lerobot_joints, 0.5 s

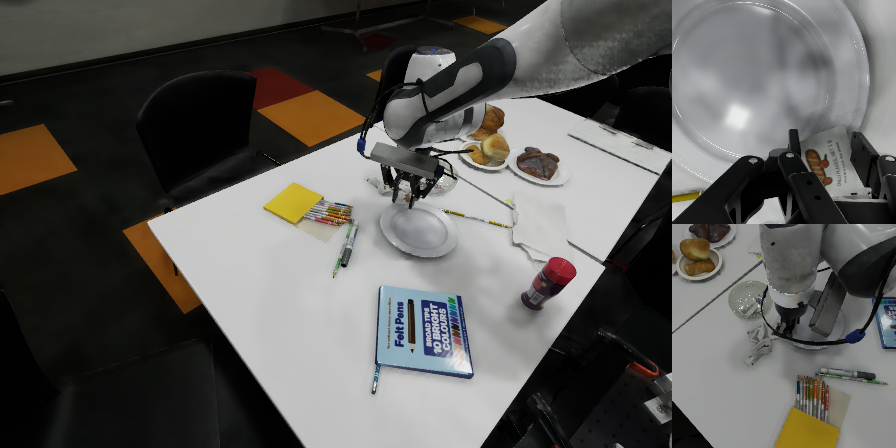R joints 14 50 -19 -91 18 133 54, 667 -26 40, -8 -2 -100, 92 38 -8, 42. Camera 256 525 603, 54 -45 -71, -57 -82 9
{"j1.pos": 14.1, "j2.pos": 49.8, "j3.pos": -18.7, "j4.pos": -91.0, "j5.pos": 18.3, "j6.pos": 133.2, "j7.pos": 54.1, "grip.pos": 48}

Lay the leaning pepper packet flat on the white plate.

{"j1.pos": 14.1, "j2.pos": 38.3, "j3.pos": -16.6, "j4.pos": -111.1, "j5.pos": 15.7, "j6.pos": 146.0, "j7.pos": 33.5, "grip.pos": 3}
